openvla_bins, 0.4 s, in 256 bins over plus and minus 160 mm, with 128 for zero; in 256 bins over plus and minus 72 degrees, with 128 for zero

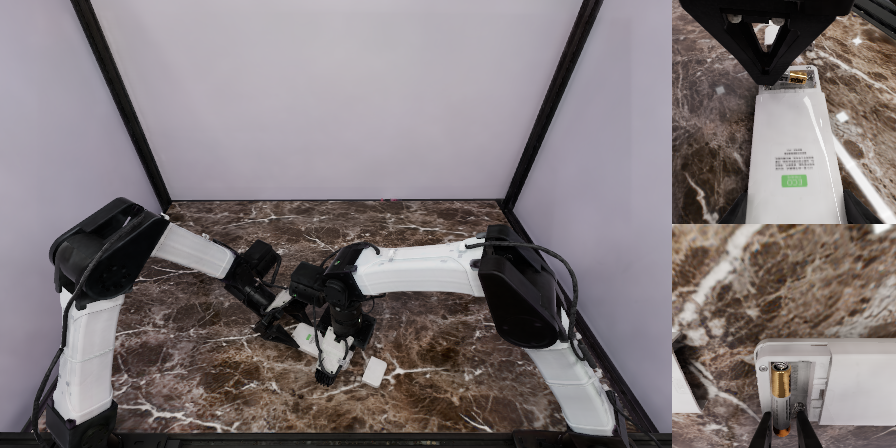R 25 252 705, 5 69 72, -90 -28 34, 14. L -77 241 735, 76 65 7, -44 59 -68, 54. Camera 678, 0 -76 -65

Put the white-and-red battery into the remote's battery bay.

129 113 118 119 121 135 37 128 128 128 128 128 128 113
